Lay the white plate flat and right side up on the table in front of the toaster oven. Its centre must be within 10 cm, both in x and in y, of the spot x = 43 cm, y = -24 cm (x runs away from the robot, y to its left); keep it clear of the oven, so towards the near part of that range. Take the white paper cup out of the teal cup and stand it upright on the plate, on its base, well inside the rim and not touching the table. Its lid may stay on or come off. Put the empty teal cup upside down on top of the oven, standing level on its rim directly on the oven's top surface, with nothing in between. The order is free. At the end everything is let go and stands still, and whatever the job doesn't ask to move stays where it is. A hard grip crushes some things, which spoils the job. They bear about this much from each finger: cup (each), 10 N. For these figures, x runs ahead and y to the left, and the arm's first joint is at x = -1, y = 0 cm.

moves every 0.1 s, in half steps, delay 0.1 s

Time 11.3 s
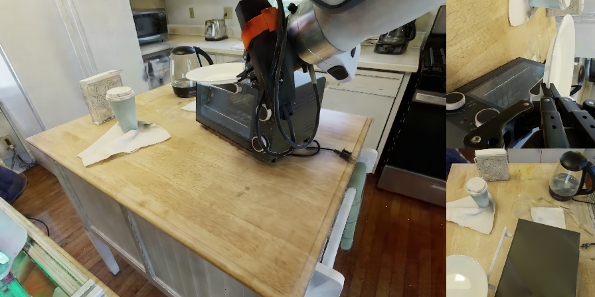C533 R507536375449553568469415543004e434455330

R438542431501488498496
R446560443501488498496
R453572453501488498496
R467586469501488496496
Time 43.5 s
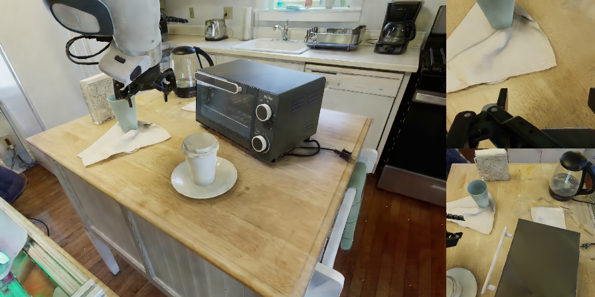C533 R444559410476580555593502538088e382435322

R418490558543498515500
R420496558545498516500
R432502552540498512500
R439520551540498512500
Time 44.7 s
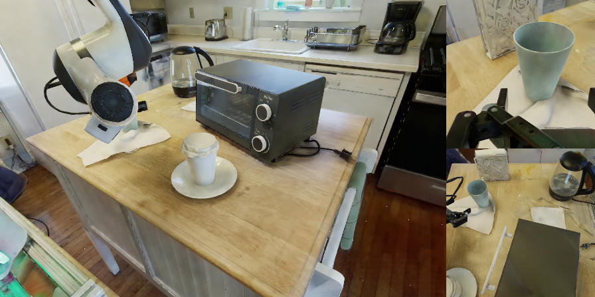C533 R417574426462539584591503540088e400440342

R515520524517504500500
R514516520517504500500
R515514518515504499500
R515514516515506499500
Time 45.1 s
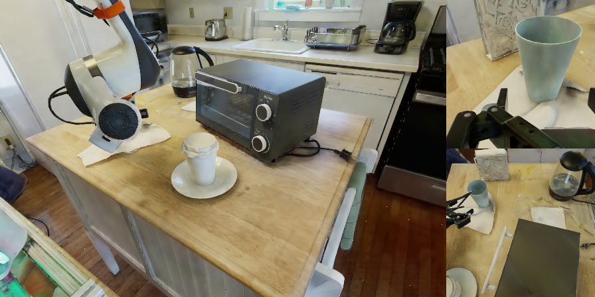C533 R416578428460535585591503541088e405443348

R518512515515506499500
R516512514515506499500
R517512512513506498500
R519506511511506498500
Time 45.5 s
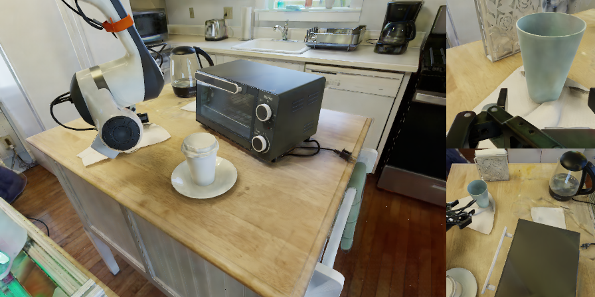C533 R415580429460531586591503541088e409446352

R519500511510504497500
R521494512508504494500
R522492510508506494500
R520490509508506494500
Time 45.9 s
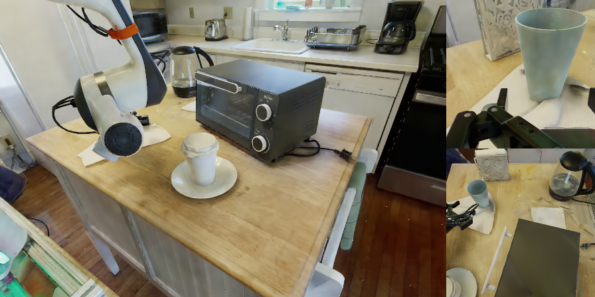C533 R416582429460530587591503541088e410448354

R518490509508506496500
R515492505506504496500
R512496502
R506498500
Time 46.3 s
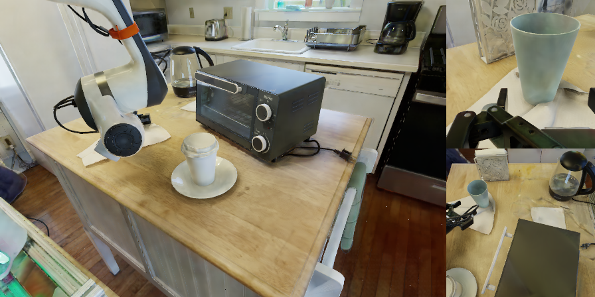C533 R417580430462528588592500539088e410448354

hold
hold
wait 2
R488506521
R478512543
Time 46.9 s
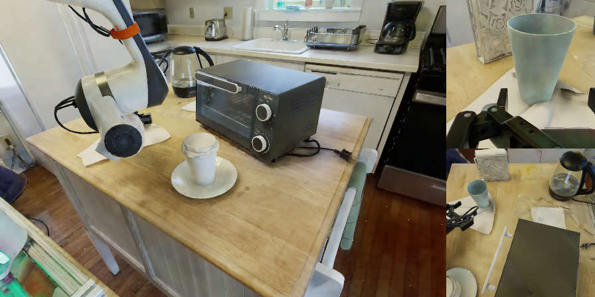C533 R418580430463528589592500538088e410448355

R466516564
R455522577
R457524572
R464526564
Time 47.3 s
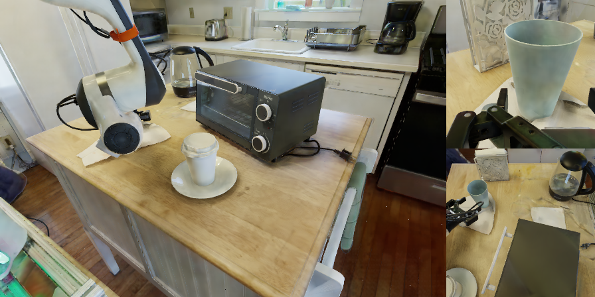C533 R414581440463526589593500538088e410449358

R473524552
R479520548
R479518546
R478518545
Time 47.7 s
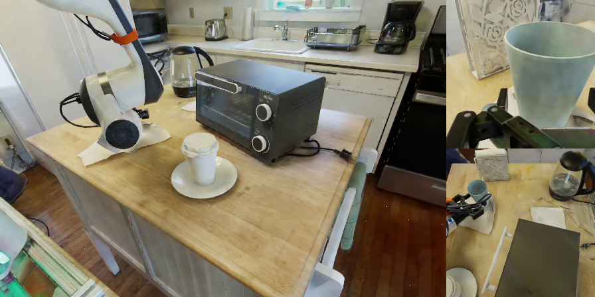C533 R411583447463525589592500538088e409452362

R482516534
R486514521
R490512509494498500490
R494510504494500500490
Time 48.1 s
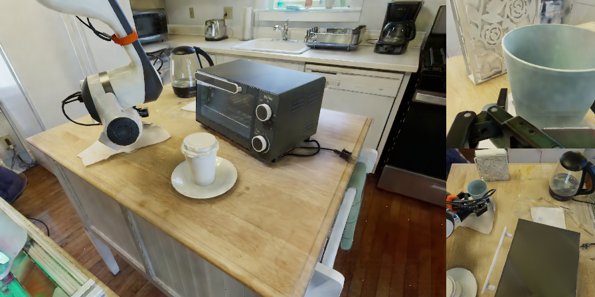C533 R409583451463526589592499539086e409453364

R494510504496500501493
R494508504
R492506504
R495504502
